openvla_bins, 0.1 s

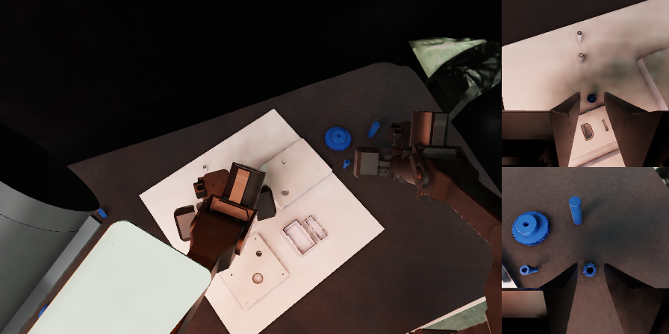R 305 -13 806, 3 -12 99, 100 4 -2, 32. L -57 80 764, -13 -10 99, 96 -26 10, 29. Camera 778, -1 -42 -91

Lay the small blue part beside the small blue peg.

128 128 128 128 128 128 94 128 128 128 128 127 128 86
